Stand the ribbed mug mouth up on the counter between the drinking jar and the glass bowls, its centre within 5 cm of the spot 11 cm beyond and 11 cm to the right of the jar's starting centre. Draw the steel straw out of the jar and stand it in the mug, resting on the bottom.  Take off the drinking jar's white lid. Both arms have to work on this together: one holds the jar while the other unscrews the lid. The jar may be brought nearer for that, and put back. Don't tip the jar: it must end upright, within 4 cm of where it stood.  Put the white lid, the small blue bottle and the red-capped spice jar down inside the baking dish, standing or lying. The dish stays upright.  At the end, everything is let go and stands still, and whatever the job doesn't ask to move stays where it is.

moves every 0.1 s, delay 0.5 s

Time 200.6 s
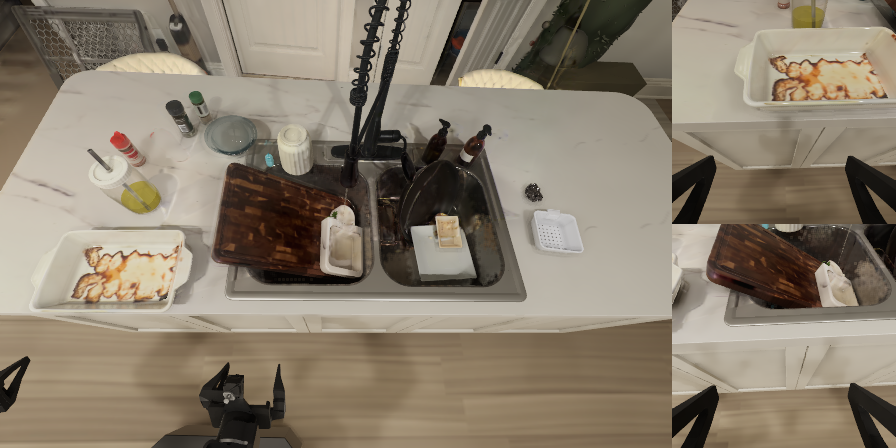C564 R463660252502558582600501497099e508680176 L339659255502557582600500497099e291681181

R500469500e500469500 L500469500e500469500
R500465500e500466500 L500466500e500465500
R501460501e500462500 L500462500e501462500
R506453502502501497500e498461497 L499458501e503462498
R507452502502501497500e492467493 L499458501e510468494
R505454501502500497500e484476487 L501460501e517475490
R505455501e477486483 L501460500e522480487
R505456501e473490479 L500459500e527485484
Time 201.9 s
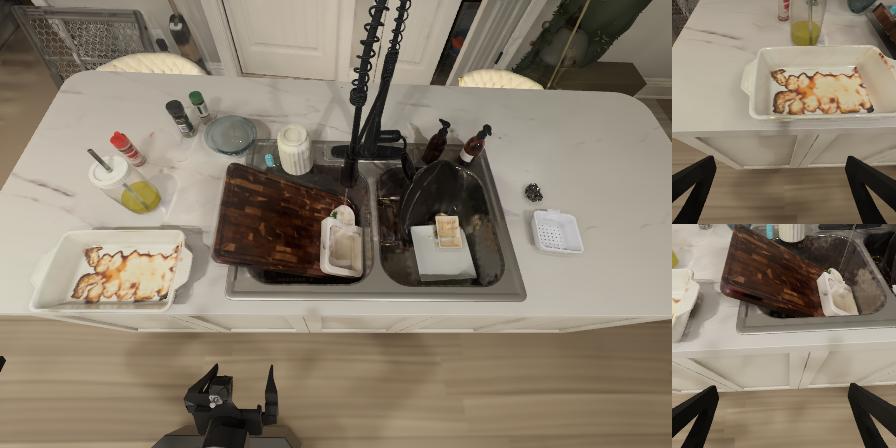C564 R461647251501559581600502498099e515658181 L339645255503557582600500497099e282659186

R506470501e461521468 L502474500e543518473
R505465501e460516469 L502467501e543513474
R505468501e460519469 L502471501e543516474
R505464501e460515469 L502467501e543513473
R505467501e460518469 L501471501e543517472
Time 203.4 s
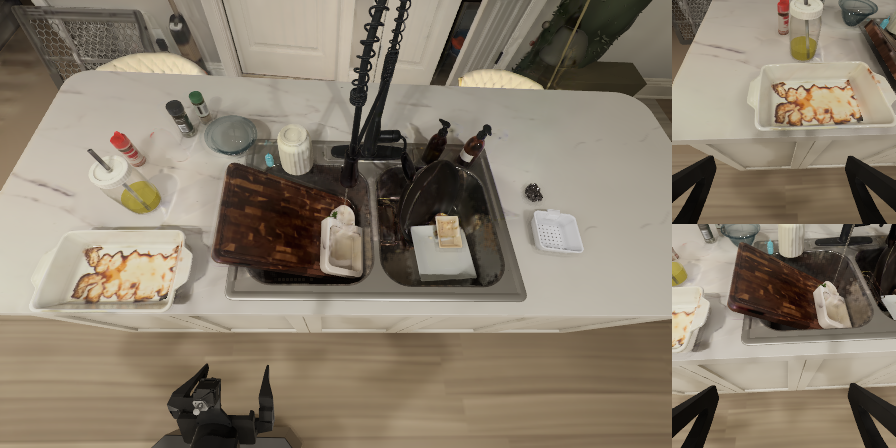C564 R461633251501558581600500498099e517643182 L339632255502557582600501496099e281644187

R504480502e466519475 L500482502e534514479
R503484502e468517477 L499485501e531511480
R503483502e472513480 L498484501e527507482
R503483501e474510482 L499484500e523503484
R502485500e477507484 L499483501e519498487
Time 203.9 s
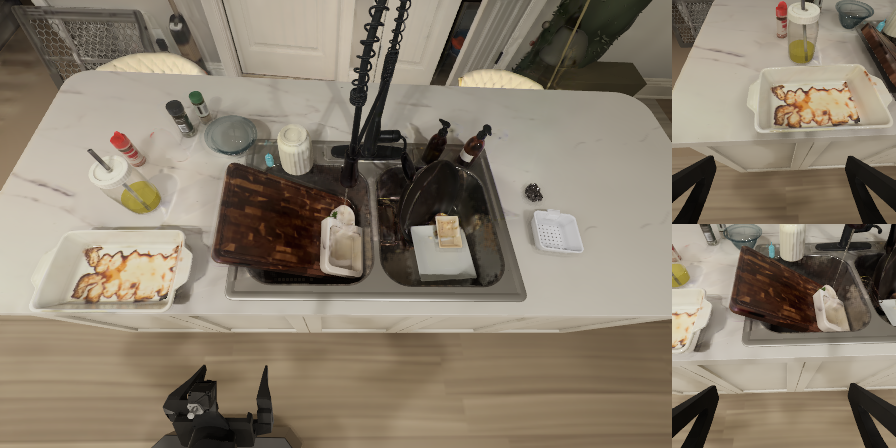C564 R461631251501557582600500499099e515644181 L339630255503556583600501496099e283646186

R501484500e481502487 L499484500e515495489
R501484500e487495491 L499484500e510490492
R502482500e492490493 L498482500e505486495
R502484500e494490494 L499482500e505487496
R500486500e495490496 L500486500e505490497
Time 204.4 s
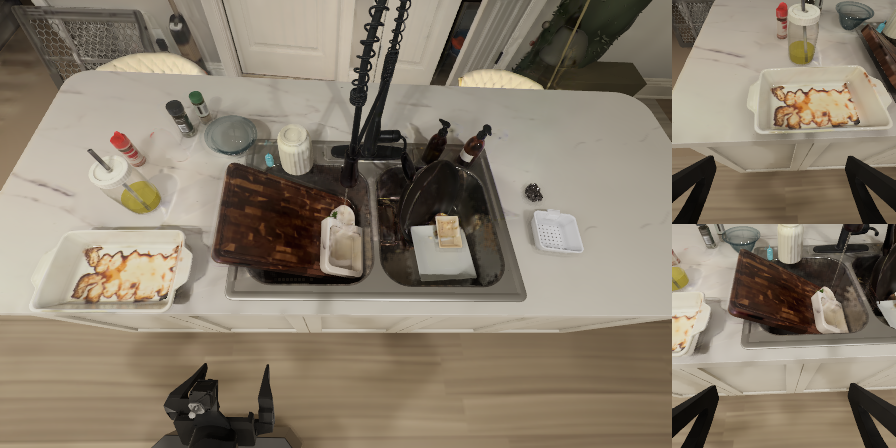C564 R462631252502557582600500498099e512648178 L339630255503556583600501496099e287649183

R500489499e495493496 L500489500e505493497
R500492499e495496496 L500491500e505496497
R500494500 L500495500
R500497500 L500498500
hold
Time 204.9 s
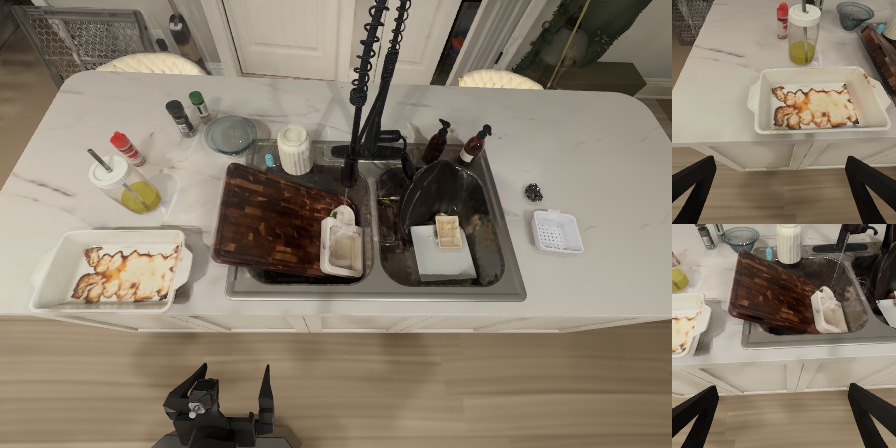C564 R462629252502558582600501497099e509649176 L339628255503557582600500497099e289649182

hold
L500502499
hold
R500502499
R500502499
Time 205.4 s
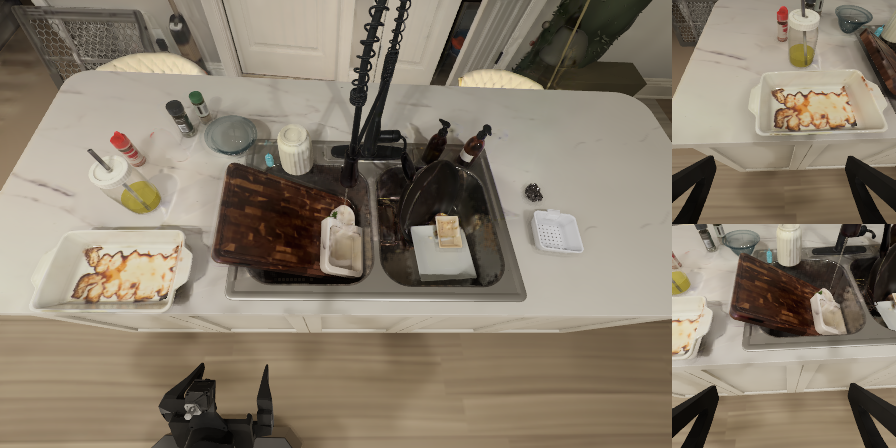C564 R462627252502558582600501497099e508647176 L339626255503557582600500497099e290647181

hold
hold
hold
B505500500
B510500500
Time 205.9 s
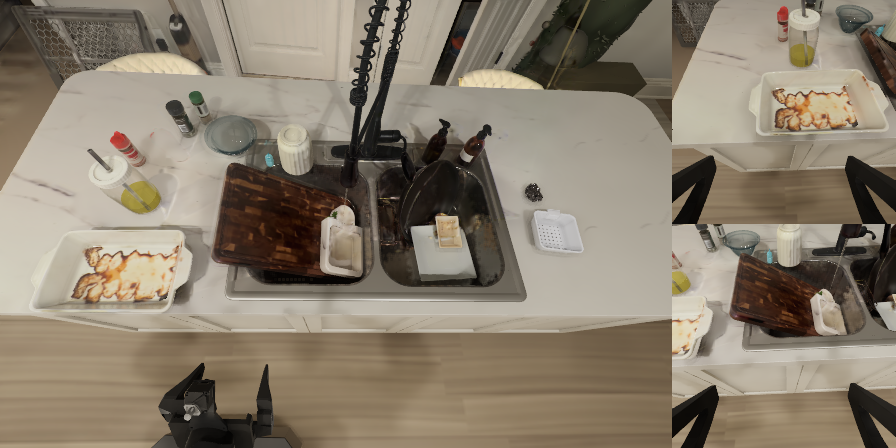C564 R462627252502557582600501497099e508648176 L339627255503557582600500497099e291648181

B515501501
B519501501
B520501501
B521501501
B520501501
B520501501
B520502500
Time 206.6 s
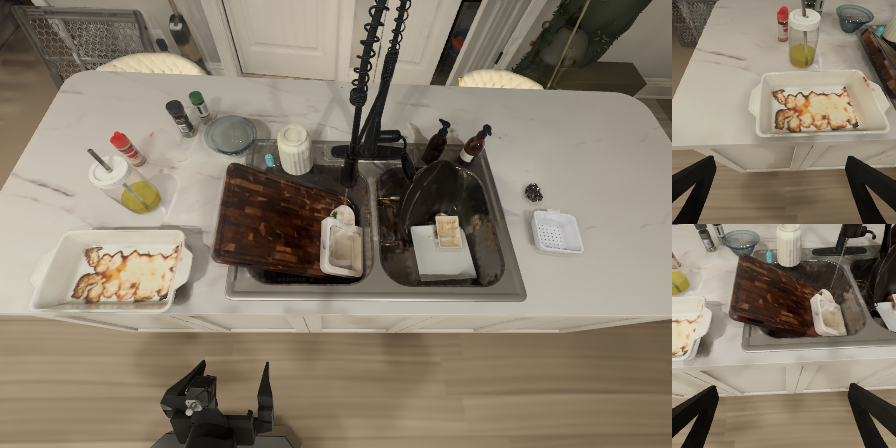C564 R462627254502557582600500497099e508648178 L339627258503557582600500497099e291649183

B520502500
B520502501
B521502501
B521502501
B521501501
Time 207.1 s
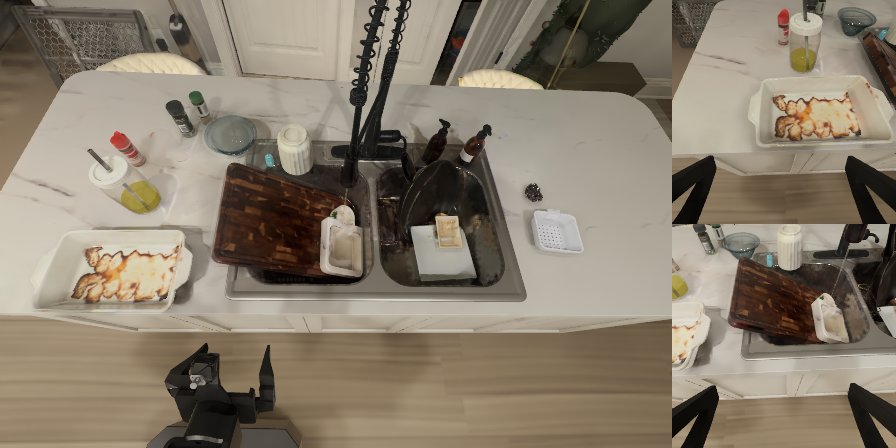C564 R462627261502557582600500498099e508648185 L339627264502557582600500497099e291649190

B521501501
B520501501
B520502500
B520502500
B520502501
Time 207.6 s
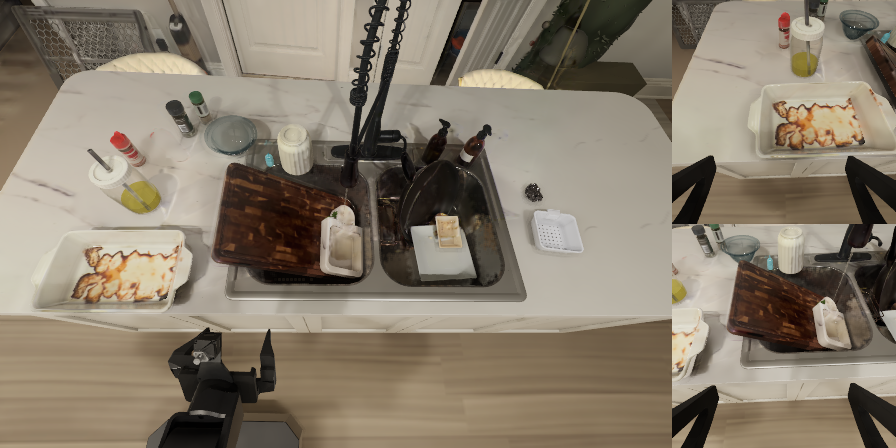C564 R462627266502557582600500498099e507648191 L338627270502557582600500497099e290649195

B520502501
B520501501
B520501501
B521501501
B521502501
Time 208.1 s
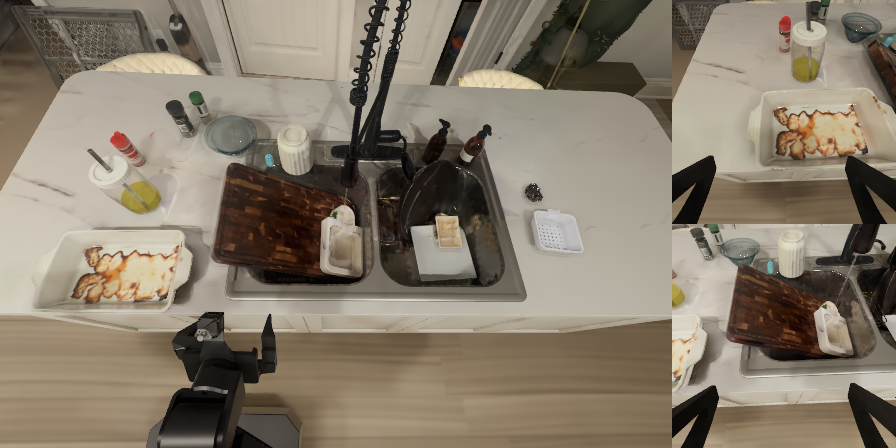C564 R461627273502557582600500498099e507648197 L338627276502557582600500497099e290649201

B521502501
B521502500
B520502500
B520502501
B520502501
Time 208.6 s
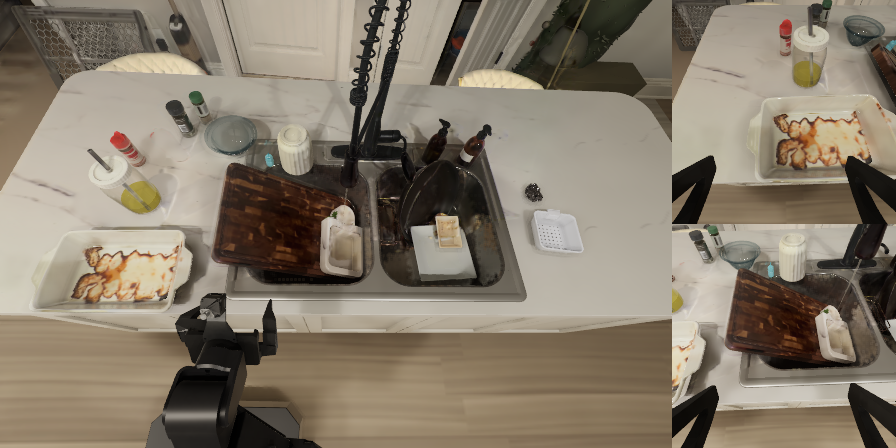C564 R461627279501557582600500498099e507648203 L338627282502557582600500497099e290649207

B520501501
B520501501
B520501501
B520501501
B521502500
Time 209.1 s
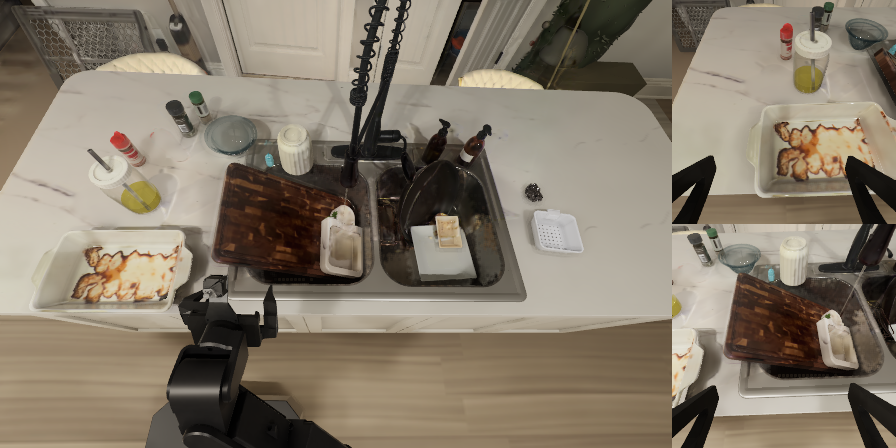C564 R461627285501557582600500498099e507648210 L337627288502557582600500497099e290649213

B521502500
B521502501
B521502501
B520502501
B520502501
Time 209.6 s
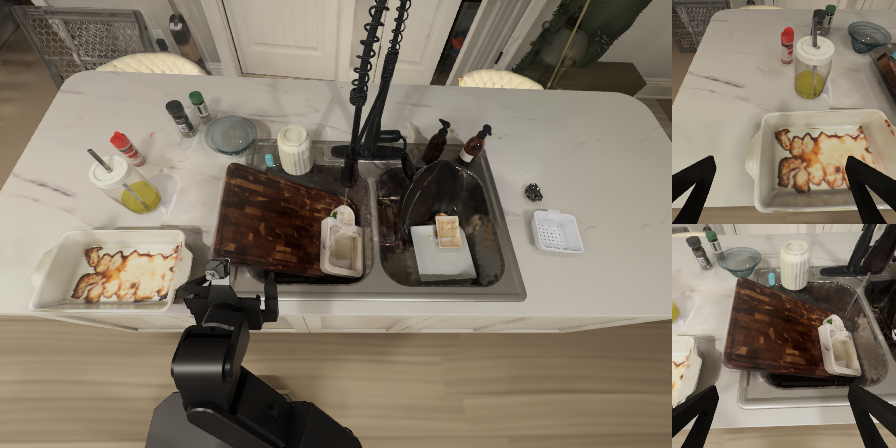C564 R461627291501557582600500498099e507648216 L337627294502557582600500498099e290649219

B520501501
B520501501
B520501501
B520502500
B520502500
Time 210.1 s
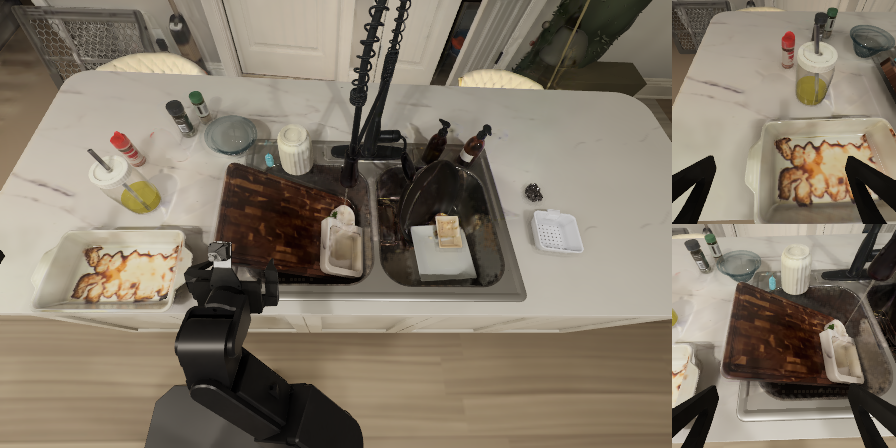C564 R460627298501557582600500498099e506648222 L337627300502557582600500498099e289649225

B521502501
B521502501
B521501501
B521501501
B520501500
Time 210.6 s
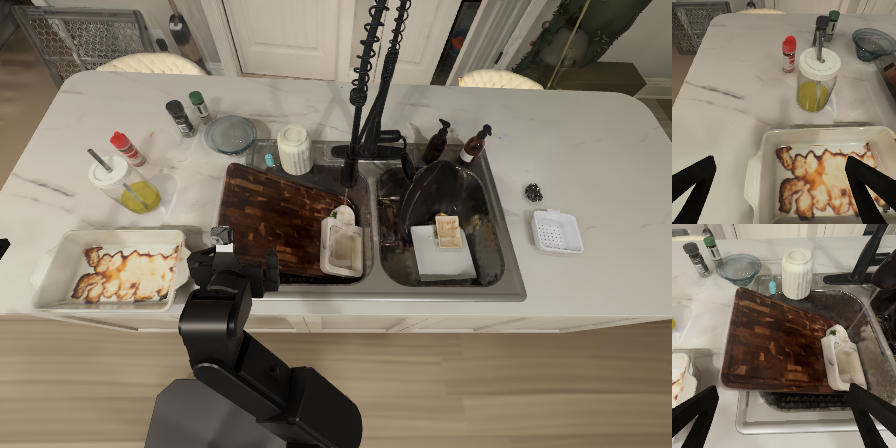C564 R460627304501557582600500499099e506648229 L336627307502557582600500498099e289649231

B520502500
B520502501
B520502501
B520502501
B520502501
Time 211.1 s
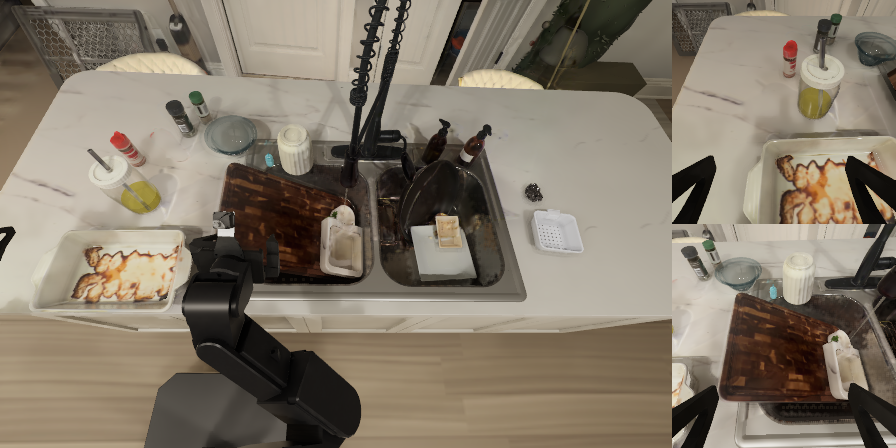C564 R459627310501557582600500499099e506648235 L336627312501557582600500498099e289649237

B520501500
B521501500
B521501501
B521502501
B521502501
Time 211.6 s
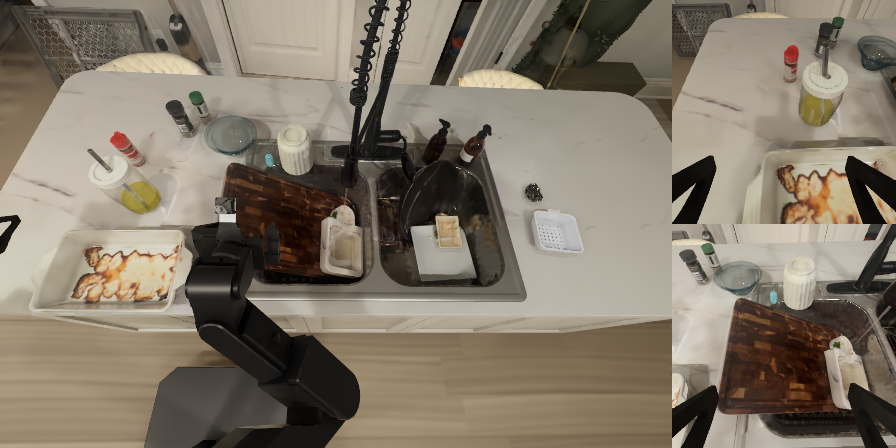C564 R459627316501557582600500499099e506648241 L335627318501557582600500498099e288649243

B520502501
B520502501
B520501501
B520501501
B520501500
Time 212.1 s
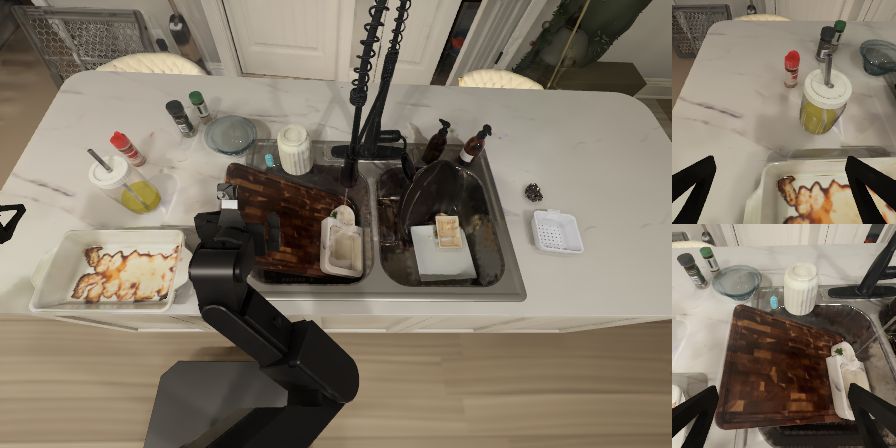C564 R459627323501557582600500499099e505648247 L335627324501557582600500498099e288649249

B520502500
B520502501
B521502501
B521502501
B521502501
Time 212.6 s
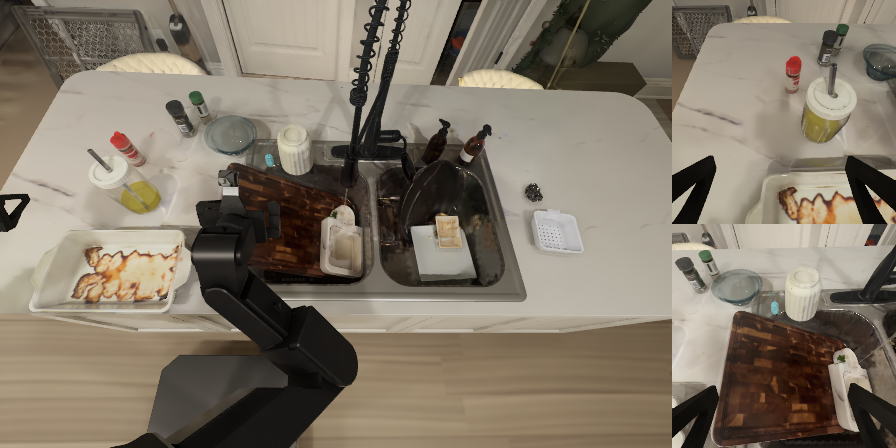C564 R458627329500557582600500499099e505648254 L335627331501557582600500499099e288649255

B521502501
B520501500
B520501500
B520501501
B520502501
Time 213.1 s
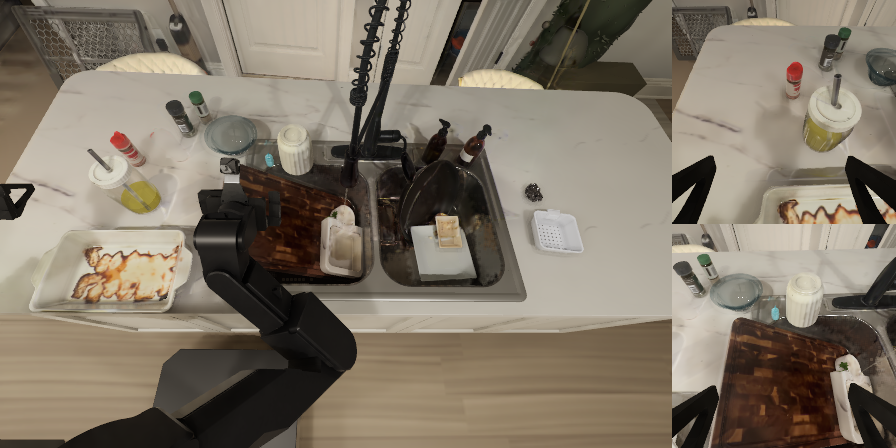C564 R458627335500557582600500499099e505648260 L334627336501557582600500499099e288649261

B520502501
B521502501
B521502501
B516501500
B511501500
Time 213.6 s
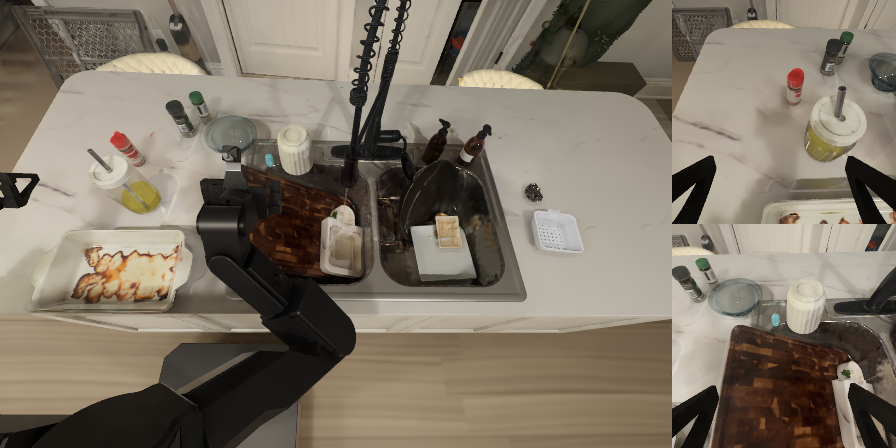C564 R457627341500557582600500499099e504648266 L334627342501557582600500499099e287649267

B506501500
hold
hold
hold
R504504514496500500500
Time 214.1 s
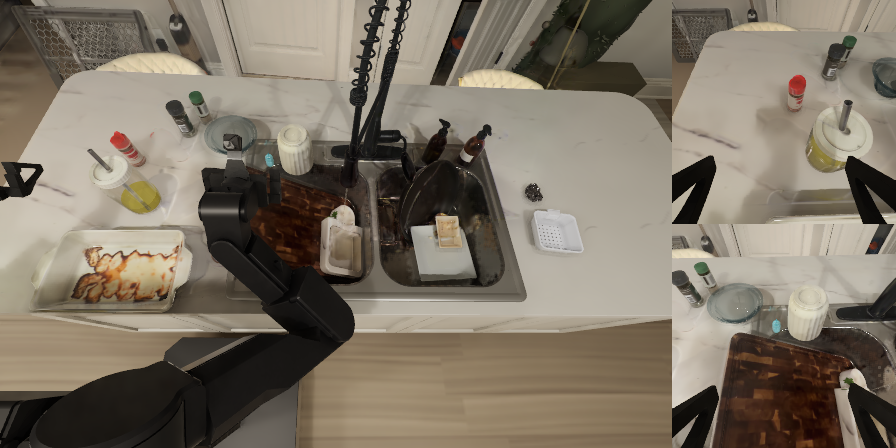C564 R457627347500557582600500500099e504648272 L334627348501557582600500499099e287649272

R508508527493500500500
R513510538491502500500
R514509539490502501500e509472521
R512510538490502501500e510468522
R519510536490502496500
R520513536489502498500
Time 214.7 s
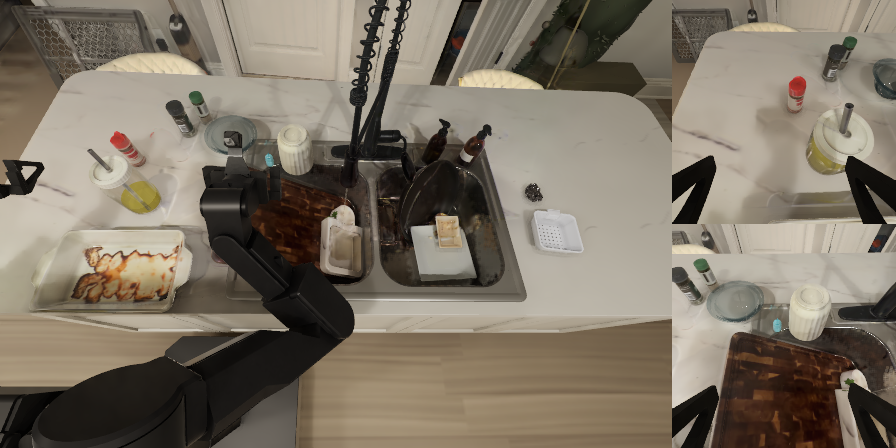C564 R458629351499561579600500501099e504646275 L333627348501557582600500499099e287649273

R519514537489503499500
R512509524493503500500e505475514
R506509524493501501500e504473516
R511510527491500497500
R524510537490504498500
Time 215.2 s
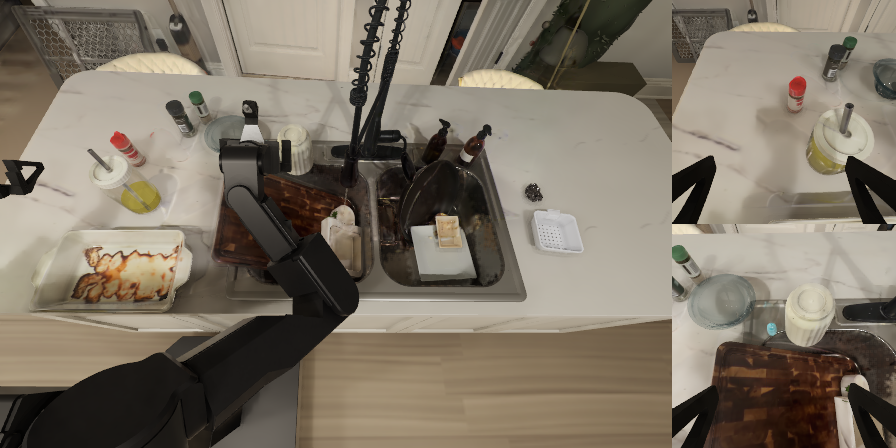C564 R462633368499572569600500501099e505636284 L333627348501557582600500499099e287649273

R514508524493503500500
R506511523493502501500e495478516
R505512528491500500500e493472521
R518509536490502498500
R513506524493503501500
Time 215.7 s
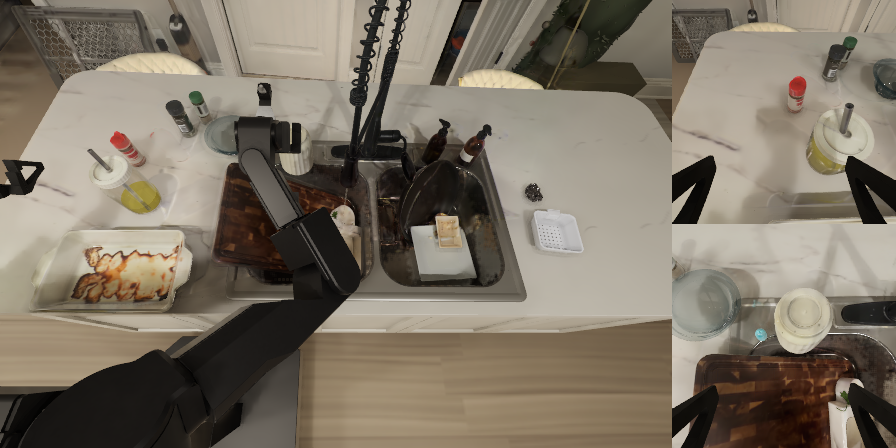C564 R468637382501580559600500499099e504627292 L333627348501557582600500499099e287649273

R508516519493503500500
R505520520494500500500
R505518523493501501500e483481518
R508514519494502500500e486479516
R509507511497503499500
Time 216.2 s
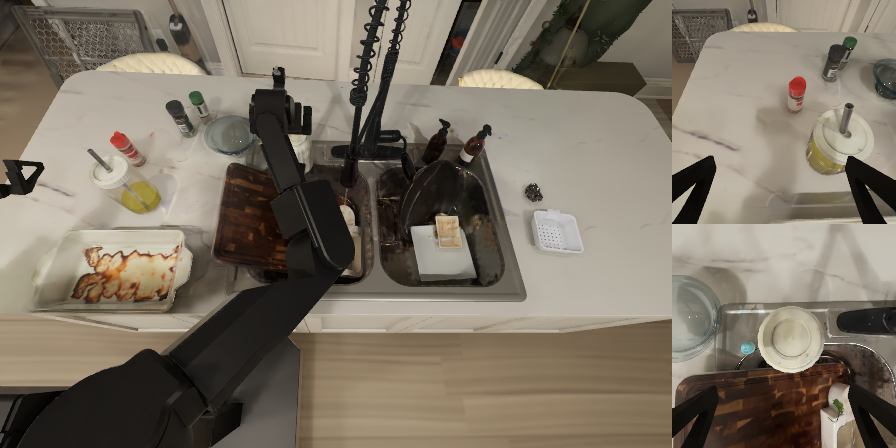C564 R472641395501587550600501498099e500617301 L333627348501557582600500499099e287649273

R504509505498502500500
R500512504
R499514504
R499512502
R500511501
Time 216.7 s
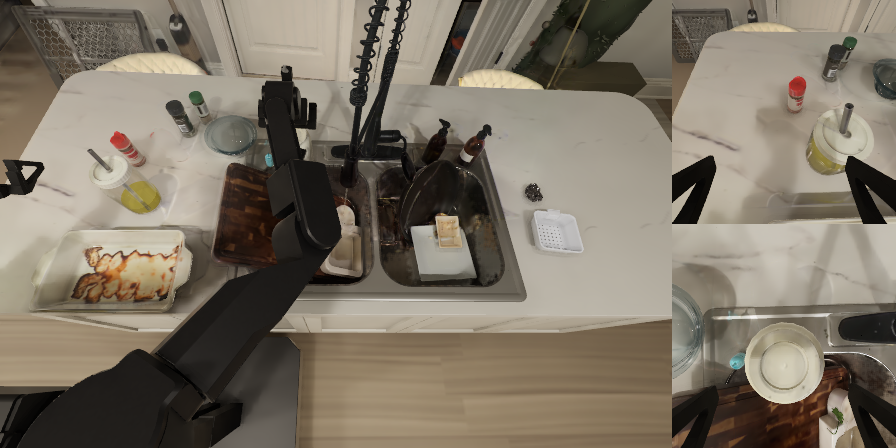C564 R474648403501590543600500497099e494613307 L333627348501557582600500499099e287649273

R499511502
R498511502e495495504
R498511501e496495504
R502507500
R502500501
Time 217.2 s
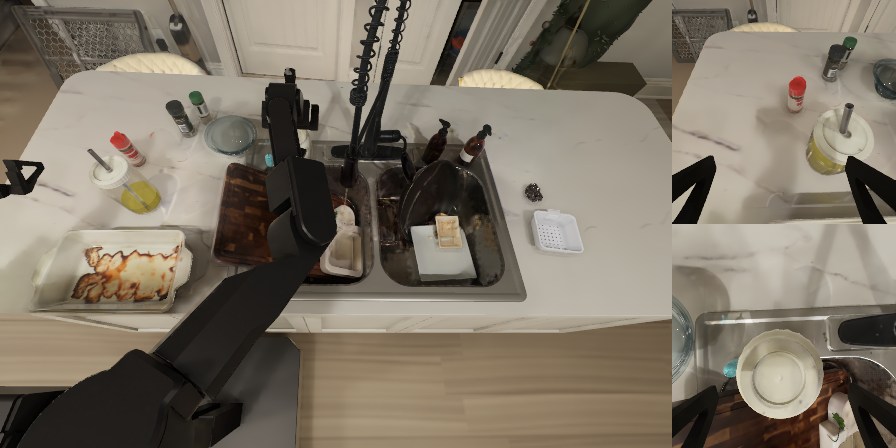C564 R475651405501590544600500497099e492612308 L333627348501557582600500499099e287649273

hold
R500499501
hold
R500498501
R499497501
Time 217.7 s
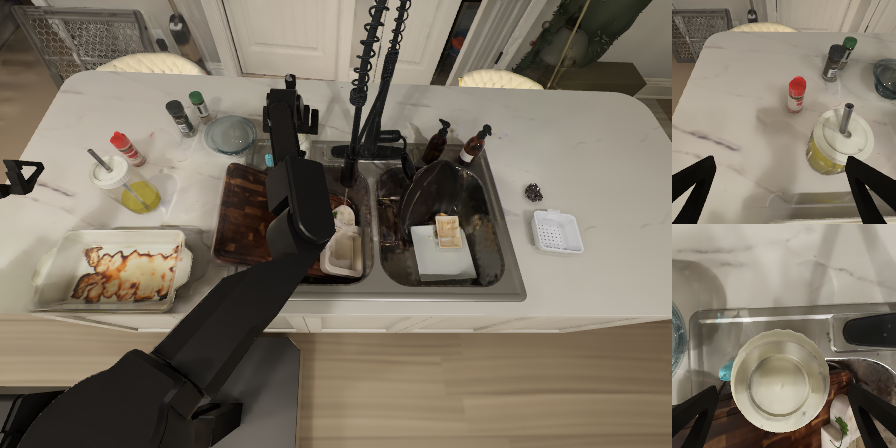C564 R474655405501590543600500498099e492612309 L333627348501557582600500499099e287649273

R499498501
hold
hold
hold
hold
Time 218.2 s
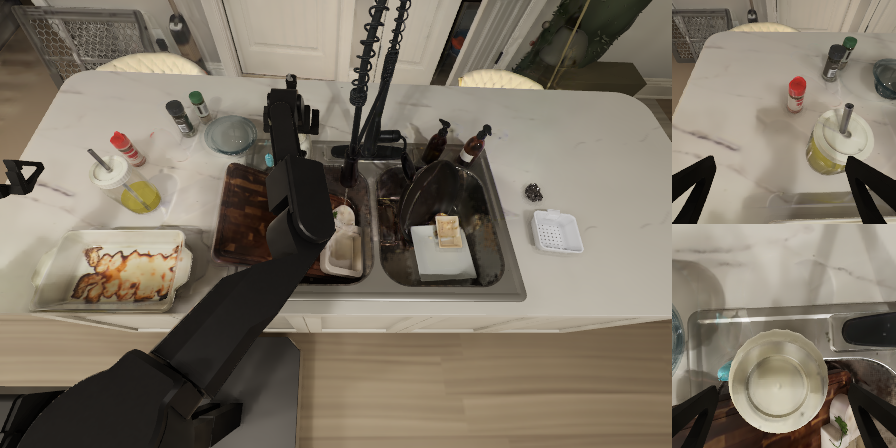C564 R474655406501591542600500497099e491612309 L333627348501557582600500499099e287649273

R497503500
R495506501
R495510500
R498512498
R502513497
R503515497
R502516496
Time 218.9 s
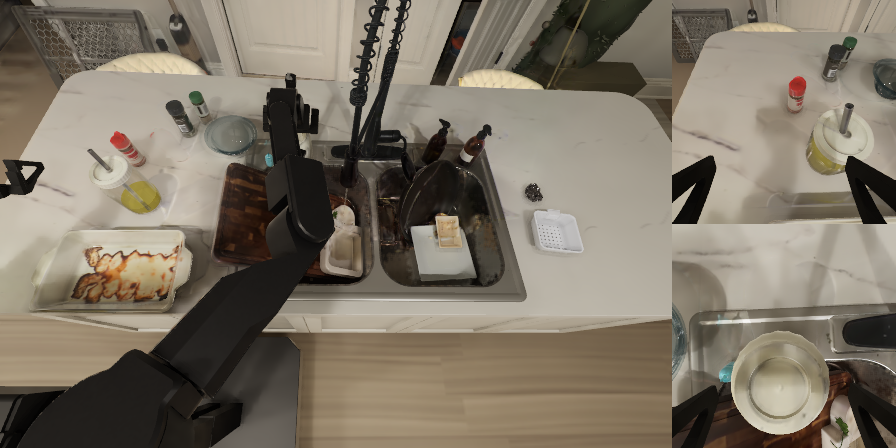C564 R473655406501590543600500498099e491612309 L333627348501557582600500499099e287649273

R500517495497500500500
R500518495
R500516495
R501514495
R501511495
